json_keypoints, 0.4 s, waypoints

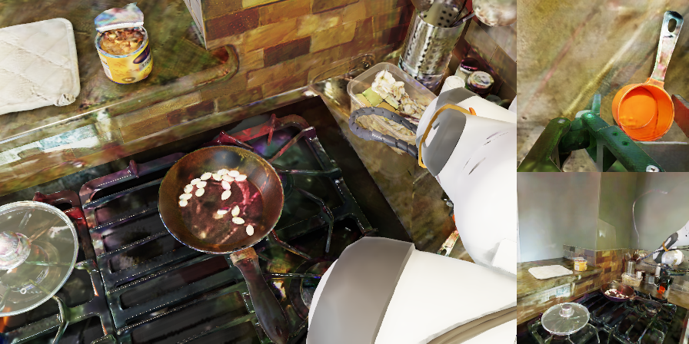R 414 -511 30, 0 -1 -100, 65 76 0, 68. Camera 152 -6 815, 51 -21 -83, -38 -93 0
{"arm": {"points": [413.6, -510.0, 150.2, 384.9, -544.2, 30.4, 442.7, -477.4, 30.1]}}

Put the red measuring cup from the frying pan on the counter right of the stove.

{"arm": {"points": [413.1, -509.0, 192.5, 380.4, -547.4, 72.8, 445.6, -471.9, 72.3]}}
